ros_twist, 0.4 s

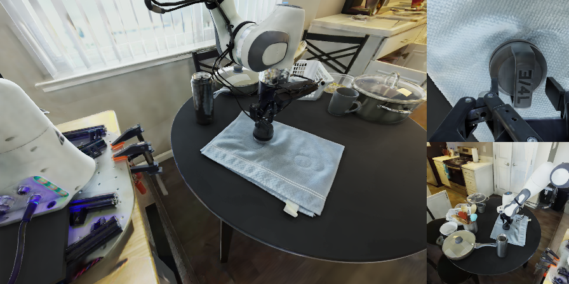R 615 -37 79, 0 1 -100, -100 1 0, 59. Camera 214 -398 478, 33 64 -69, 87 -49 -4

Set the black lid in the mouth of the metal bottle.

twist: {linear: {x: -0.001, y: 0.000, z: 0.000}, angular: {x: 0.01, y: 0.00, z: 0.02}}
gripper: {position: 0.016}
